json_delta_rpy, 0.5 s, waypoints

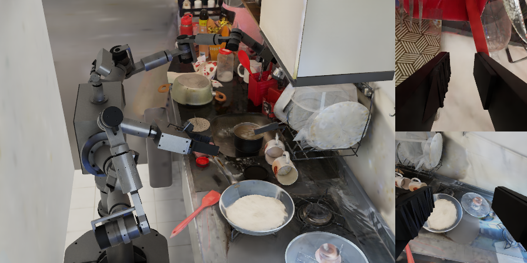R 285 -515 428, 93 1 -37, 12 -95 28, 72. L 761 448 213, 72 29 -64, -34 94 5, 27. Camera 110 -1553 1196, 11 82 -56, 99 -14 0

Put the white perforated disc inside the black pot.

{"right": {"rotation": {"roll": 0.0, "pitch": 0.1, "yaw": 0.0}}, "left": {"position": {"x": -78.8, "y": -35.9, "z": 65.5}, "rotation": {"roll": -7.4, "pitch": 1.1, "yaw": 10.7}, "grip": 0.36}}
